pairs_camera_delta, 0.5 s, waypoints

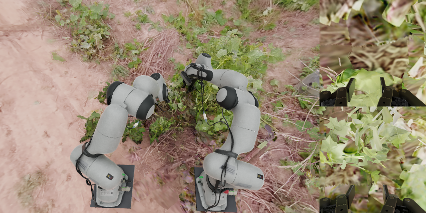R 212 -137 1444, -30 60 75, -47 -77 43, 55. L 53 -55 1409, 23 37 90, -46 -77 44, 49. Camera 1277, 2 -50 -87

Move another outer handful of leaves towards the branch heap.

R: position x=-2 y=+1 z=+0 rotation rx=-0.1 ry=+0.0 rz=+0.0 grip=-1 | L: position x=+2 y=+1 z=+3 rotation rx=+0.0 ry=-0.1 rz=+0.1 grip=+1
